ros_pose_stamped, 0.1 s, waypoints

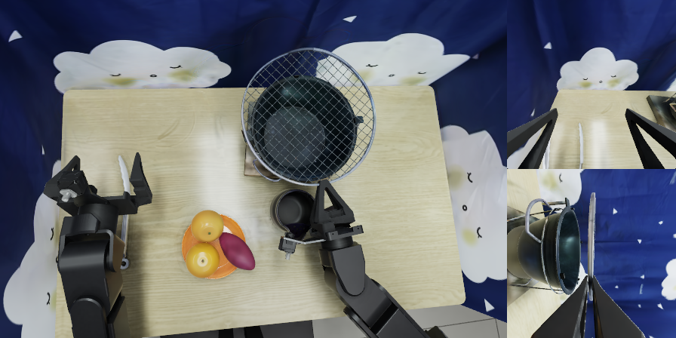R 362 -165 212, 100 10 0, 0 -1 100, 6. L 440 219 210, 93 -2 -36, -2 -100 0, 99. Camera 334 26 733, 14 -12 -98, -9 -99 10
right_pose: {position: {x: 0.3623, y: -0.1646, z: 0.2125}, orientation: {x: 0.476, y: 0.522, z: 0.526, w: 0.473}}
right_gripper: {position: 0.0063}
left_pose: {position: {x: 0.4398, y: 0.2191, z: 0.2104}, orientation: {x: 0.826, y: -0.008, z: 0.564, w: 0.007}}
left_gripper: {position: 0.0994}

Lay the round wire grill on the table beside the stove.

right_pose: {position: {x: 0.3621, y: -0.1655, z: 0.2136}, orientation: {x: 0.472, y: 0.520, z: 0.528, w: 0.476}}
right_gripper: {position: 0.0000}
left_pose: {position: {x: 0.4400, y: 0.2191, z: 0.2108}, orientation: {x: 0.825, y: -0.008, z: 0.564, w: 0.007}}
